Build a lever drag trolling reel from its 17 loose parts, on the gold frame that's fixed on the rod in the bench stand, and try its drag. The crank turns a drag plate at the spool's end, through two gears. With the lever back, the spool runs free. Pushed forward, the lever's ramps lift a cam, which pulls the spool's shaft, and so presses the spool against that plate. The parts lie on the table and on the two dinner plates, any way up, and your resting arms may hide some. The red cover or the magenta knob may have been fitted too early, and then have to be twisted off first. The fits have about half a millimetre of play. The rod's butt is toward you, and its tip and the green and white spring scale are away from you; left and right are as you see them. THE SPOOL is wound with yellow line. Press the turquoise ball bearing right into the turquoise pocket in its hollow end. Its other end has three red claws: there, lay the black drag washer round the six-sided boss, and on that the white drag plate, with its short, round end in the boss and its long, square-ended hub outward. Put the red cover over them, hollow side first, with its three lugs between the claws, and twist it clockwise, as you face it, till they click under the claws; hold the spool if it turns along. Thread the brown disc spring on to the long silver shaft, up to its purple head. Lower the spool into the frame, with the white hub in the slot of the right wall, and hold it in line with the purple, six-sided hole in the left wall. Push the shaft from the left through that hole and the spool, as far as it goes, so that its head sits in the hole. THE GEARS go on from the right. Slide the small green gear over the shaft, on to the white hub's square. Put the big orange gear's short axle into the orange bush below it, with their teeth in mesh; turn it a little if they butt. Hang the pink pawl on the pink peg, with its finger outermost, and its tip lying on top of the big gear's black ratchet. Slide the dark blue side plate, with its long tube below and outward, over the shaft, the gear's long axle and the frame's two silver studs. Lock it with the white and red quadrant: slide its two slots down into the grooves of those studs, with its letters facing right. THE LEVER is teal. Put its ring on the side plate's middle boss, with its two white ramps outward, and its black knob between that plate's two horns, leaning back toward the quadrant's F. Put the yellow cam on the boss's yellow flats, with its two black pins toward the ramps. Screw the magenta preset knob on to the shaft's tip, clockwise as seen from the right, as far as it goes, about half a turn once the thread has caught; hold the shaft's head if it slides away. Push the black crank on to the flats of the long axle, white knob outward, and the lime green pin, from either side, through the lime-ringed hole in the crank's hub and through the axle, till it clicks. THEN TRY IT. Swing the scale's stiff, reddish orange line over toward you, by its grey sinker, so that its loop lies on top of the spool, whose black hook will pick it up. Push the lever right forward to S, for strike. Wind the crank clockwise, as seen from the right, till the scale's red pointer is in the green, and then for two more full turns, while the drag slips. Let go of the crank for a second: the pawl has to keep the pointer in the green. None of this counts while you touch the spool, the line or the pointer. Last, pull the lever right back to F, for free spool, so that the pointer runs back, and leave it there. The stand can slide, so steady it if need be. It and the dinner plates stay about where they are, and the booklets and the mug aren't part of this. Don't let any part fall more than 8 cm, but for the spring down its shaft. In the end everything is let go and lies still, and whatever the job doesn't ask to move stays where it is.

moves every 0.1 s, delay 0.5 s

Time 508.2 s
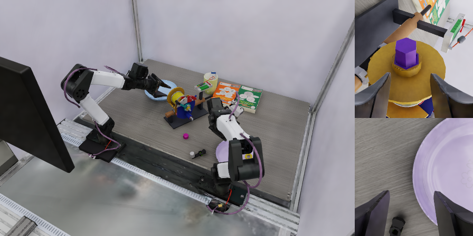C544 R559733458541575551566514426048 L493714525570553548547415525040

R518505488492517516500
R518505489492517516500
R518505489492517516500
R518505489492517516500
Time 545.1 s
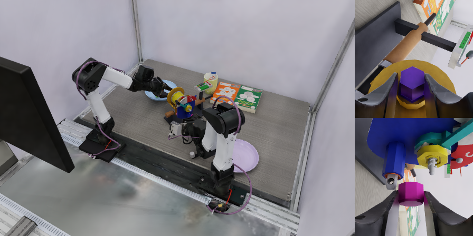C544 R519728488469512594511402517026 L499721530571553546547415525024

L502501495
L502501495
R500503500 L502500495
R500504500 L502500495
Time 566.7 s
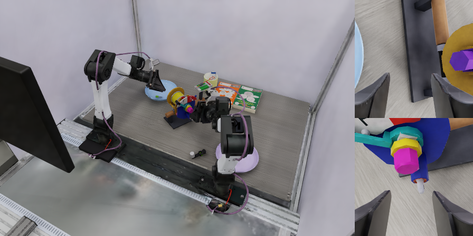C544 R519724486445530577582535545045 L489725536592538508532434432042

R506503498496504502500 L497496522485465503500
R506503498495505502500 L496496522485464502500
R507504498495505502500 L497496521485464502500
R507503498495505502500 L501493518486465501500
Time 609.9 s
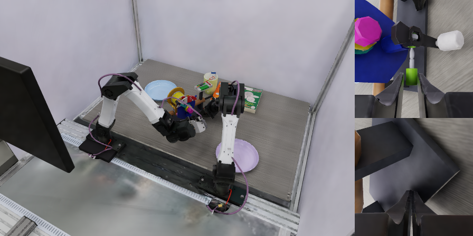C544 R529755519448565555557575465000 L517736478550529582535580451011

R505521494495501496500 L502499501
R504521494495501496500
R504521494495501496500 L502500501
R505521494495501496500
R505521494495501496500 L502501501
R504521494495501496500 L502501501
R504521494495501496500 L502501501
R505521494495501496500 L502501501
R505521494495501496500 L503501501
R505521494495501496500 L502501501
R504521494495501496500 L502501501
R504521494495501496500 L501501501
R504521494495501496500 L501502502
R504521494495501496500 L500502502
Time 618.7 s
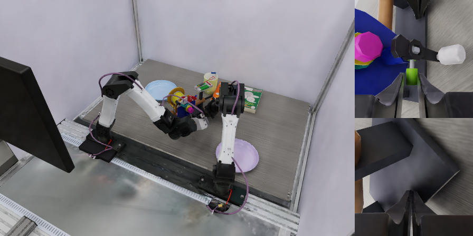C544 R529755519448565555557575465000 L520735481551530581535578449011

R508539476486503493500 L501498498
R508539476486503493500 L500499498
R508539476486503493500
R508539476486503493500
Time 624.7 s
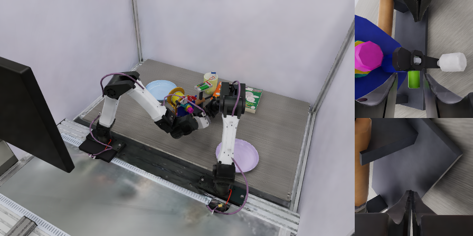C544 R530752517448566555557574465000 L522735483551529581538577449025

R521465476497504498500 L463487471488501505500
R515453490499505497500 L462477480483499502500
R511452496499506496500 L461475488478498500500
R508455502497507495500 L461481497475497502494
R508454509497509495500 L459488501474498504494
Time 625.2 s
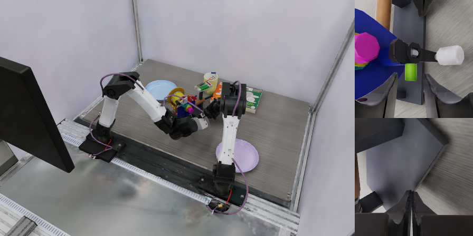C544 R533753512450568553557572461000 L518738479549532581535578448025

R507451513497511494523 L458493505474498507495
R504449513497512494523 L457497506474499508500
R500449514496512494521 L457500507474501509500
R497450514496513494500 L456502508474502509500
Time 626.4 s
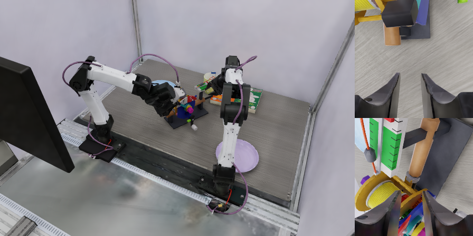C544 R540711520472573563558565451023 L493720482546572553545532417019

R497522515496506500500 L478487513476507503500
R495521517497504500500 L477483518475506501500
R494515516499503500500 L481483517476507500500
R494511516 L486488515478507500500
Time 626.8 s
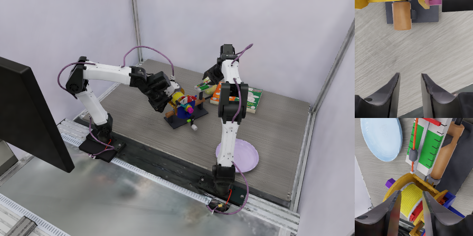C544 R537701525478572566559564450023 L486720486542581542546521414019

R495507515 L490493511480507501500
R495504514502503500500 L493495505483508500500
R495502513502502500500 L495494502485508499500
R495503512 L496493500487508498500
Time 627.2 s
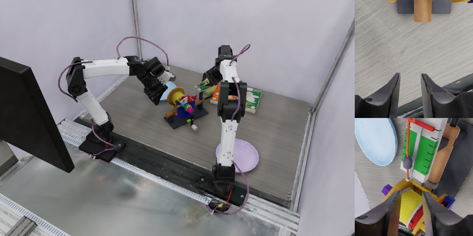C544 R537708526480576562558560445023 L480714497540587528552504415019

R496503512 L497493499489507498500
R496503512 L498494497490507498500
R496502511 L498495496491506498500
R498498508 L498495496491506498500
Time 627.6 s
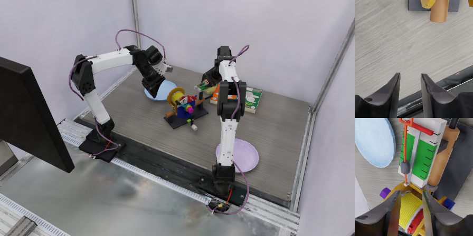C544 R537709527480576562557560445023 L478713504538591518554494416019

R500493505 L498495497491505498500
R501492503 L499495497492505497500
R501495501 L500495495493506497500
R501498499 L500496491494506497500
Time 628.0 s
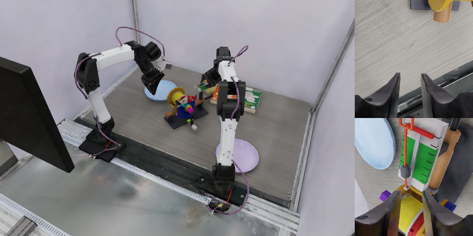C544 R536711528480576561557560444023 L477711508538592512554488417019

L501496490494506497500
L501496490494506497500
L501496490495506498500
L501496490495505498500
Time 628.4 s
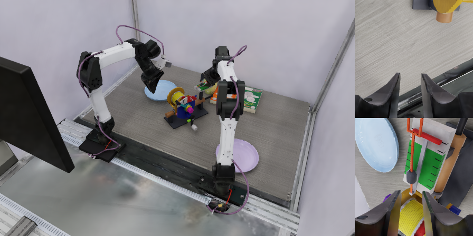C544 R536710530481575564557561445023 L476711511538592510555486418019

L501497491495505498500
L501498493496503498500
L501499496497502499500
hold
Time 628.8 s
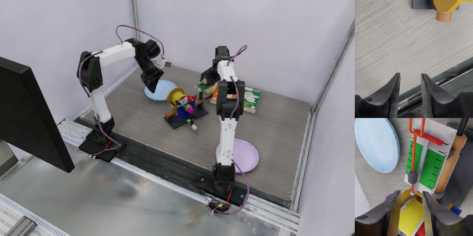C544 R536709530481575564557561445023 L476710510539592508554485417019

hold
hold
hold
hold
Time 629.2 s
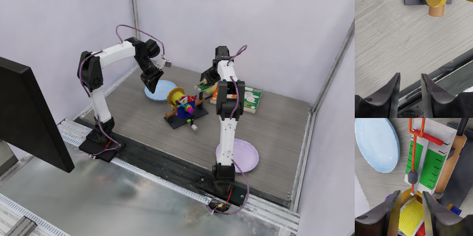C544 R536709530481575564557561445023 L476709508540592503550480416019

hold
hold
hold
hold
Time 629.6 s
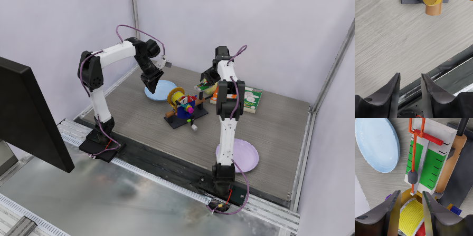C544 R536710530481575563557561445023 L476709508540592502550480416019

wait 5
R499503501
R499505504
R498508507
R498510509
R498510509
R498512510
R497515512
R497516512
R497518514
R496520514
R496519514
R496517512
R496515511
R496513510
R496513509
R496513509
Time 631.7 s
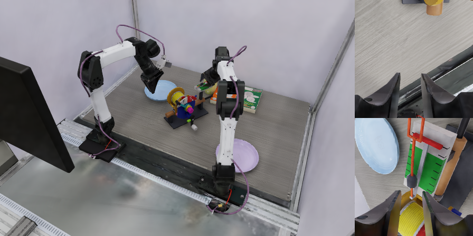C544 R536711531481575564557561445023 L476709508540592502550480416019

R496512508
R497507505
R498501503
hold
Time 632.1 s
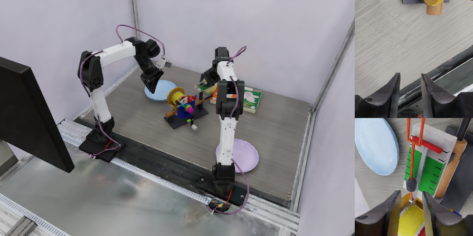C544 R536712532481575564557561445023 L476709508540592502550480416019

hold
R501500500500501500488
R501500500500501500488
R501500500500501500491
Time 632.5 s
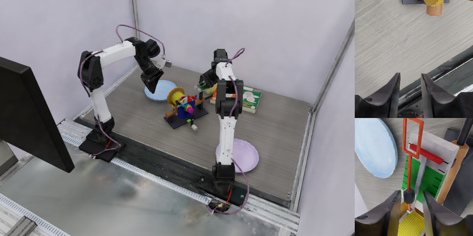C544 R535715534481575563557561445023 L476709508540592502550480416019

hold
hold
hold
hold
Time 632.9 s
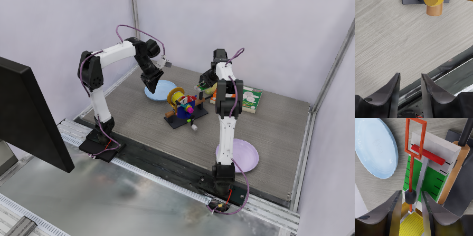C544 R535715534481575563556561444013 L476709508540592502550480416019

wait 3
R498497500501496498500
R497495500503493496500
R495493501504489494500
R493491502505486492500
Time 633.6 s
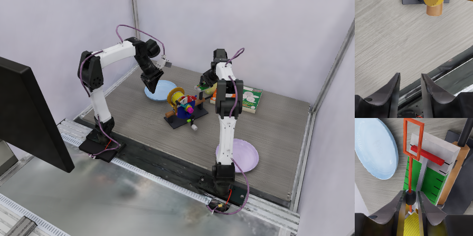C544 R535715534482575564556561444012 L476709508540592502550480416019

R493489501508482494500
R492489500510478496500
R492489500512476498500
R492488499513474500500
R495491499513474499500
R497492497513474498500
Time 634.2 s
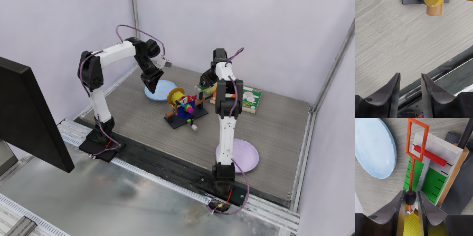C544 R535714534481574564563559449013 L476709508540592502550480416019

R495491496514474493500
R493490495514474489500
R491487498516475485500
R491482500517476483500
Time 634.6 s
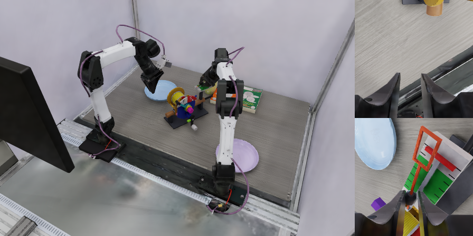C544 R533713534472570565571561465013 L476709508540592502550480416019

R490482499519478484500
R489482498520480485507
R489482497522481486500
R489482497523481487500
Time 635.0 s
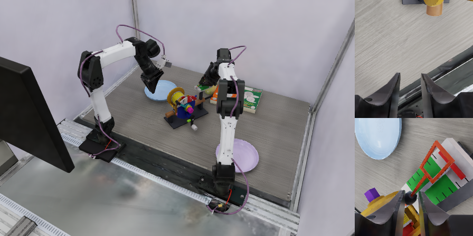C544 R532712534464566566578560483014 L476709508540592502550480416019

R488483497523481487500
R488484496522481487500
R489487494520481487500
R489490493519481486500
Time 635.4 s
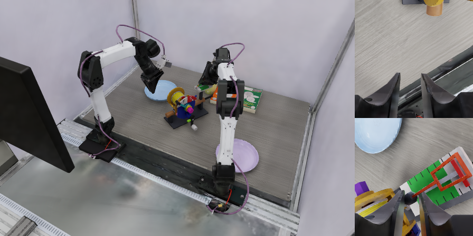C544 R531711534462562569587549504016 L476709508540592502550480416019

R489491492517481484500
R488492492516481482500
R488493492515481481500
R488494492514481480500
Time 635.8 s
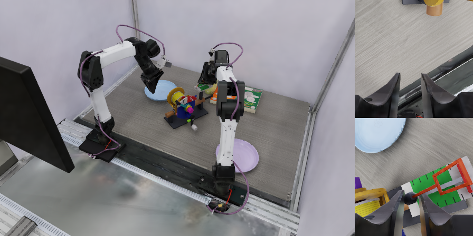C544 R530709534460555574591537521016 L476709508540592502550480416019

R488494493514482479500
R488495493514483479500
R489496493514483479500
R489497493514484479500
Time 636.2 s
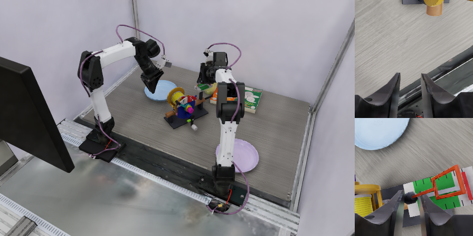C544 R528707532458550575591520537016 L476709508540592502550480416019

R490498493513484479500
R490498493513484479500
R491498493513484479500
R491499494513485479500
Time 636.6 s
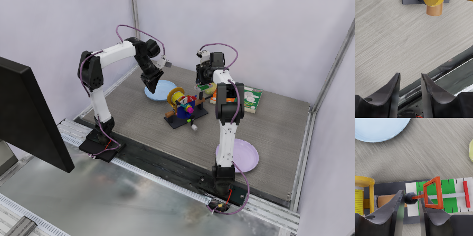C544 R525706531456549575586500550015 L476709508540592502550480416019

R492499494513485480500
R492500495513485480500
R493501495513486480500
R493501495513486480500
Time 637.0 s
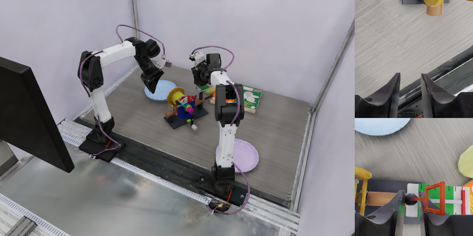C544 R523706530455549575577479560014 L476709508540592502550480416019

R494499496514486480500
R496494497515486480500
R496495497516486479500
R495496496516485478500
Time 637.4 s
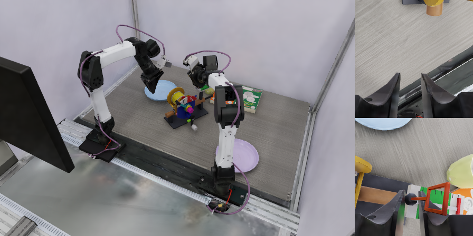C544 R520707528454549574564461566014 L476709508540592502550480416019

R495501492514485477500
R496506489511485477500
R499504490508489483500
R499504491504489483500
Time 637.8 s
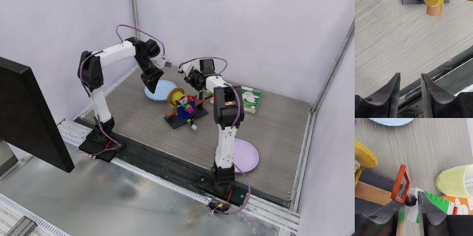C544 R518710527454550573548445568013 L476709508540592502550480416019

R500503492500489483500
R500504491498489481500
R499504491496488480500
R495503493497486481500
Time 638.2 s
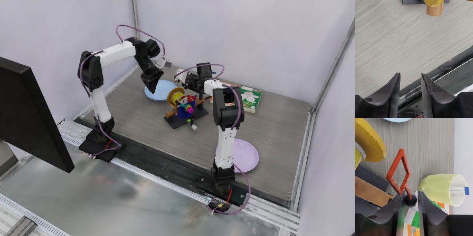C544 R517712526455551573527429565013 L476709508540592502550480416019

R492502495498485483500
R492502496498487487500
R494502496500484491514
R496503496500481494505
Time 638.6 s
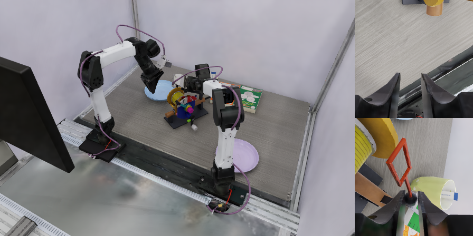C544 R516713524456556570510425566013 L476709508540592502550480416019

R498504497500479497500
R499505497499479499495
R501504499496488504500
R498503498493496509500
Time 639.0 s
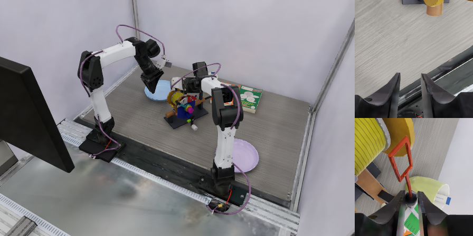C544 R515714523457562565494426567015 L476709508540592502550480416019

R495500498494499509500
R496498498495499507500
R496496499496499505500
R497496499497498504500
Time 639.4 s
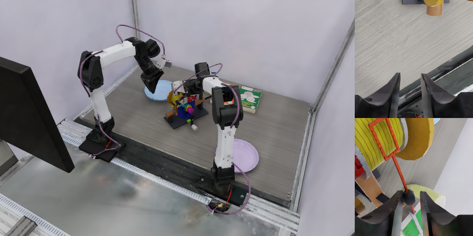C544 R516717522450564558482427565018 L476709508540592502550480416019

R497496499497498504500
R497496499497498504500
R498496499498498504500
R498498499498499503500
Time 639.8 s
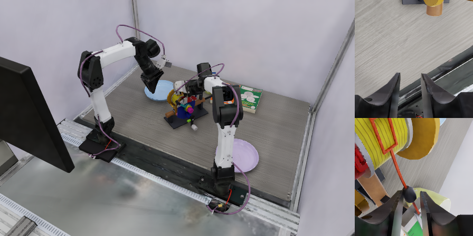C544 R515718522448564557485428568018 L476709508540592502550480416019

hold
hold
hold
hold
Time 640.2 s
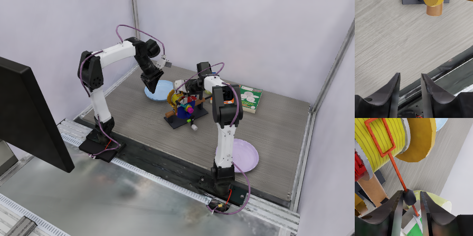C544 R514717522446563555486429569018 L476709508540592502550480416019

hold
hold
hold
hold
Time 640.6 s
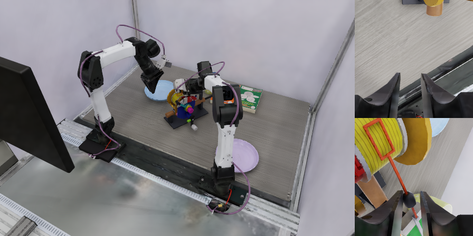C544 R514717522444563554487429569018 L476709508540592502550480416019

hold
R502499499501500499508
R503498498501500499508
R505495496500500499507
R507493493
R510483488500501501500
R512473483501502502500
R510459477503505505500
R505448473506508508500
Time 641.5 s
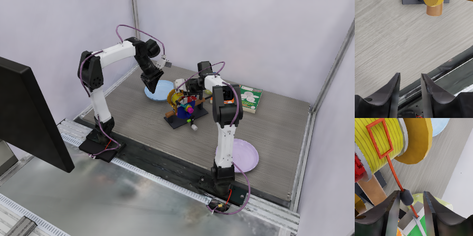C544 R514717522444563554487429570026 L476709508540592502550480416019

R500453474507507509500
R496464470506509511500 L514497499500499500500
R492474469506511513500 L528493498499497501500
R491484475505510511500 L529493498499497501500
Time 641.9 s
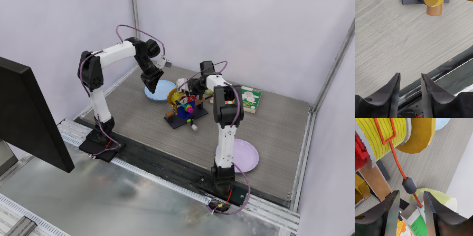C544 R518714520446564555490430571026 L476709508540592502550480416019

R488481476508511511500 L534493496499497502500
R488477478510513512500 L532494495498497503500
R491483481509512511500 L529493496499497502500
R491483479510513513500 L532493494499498503500
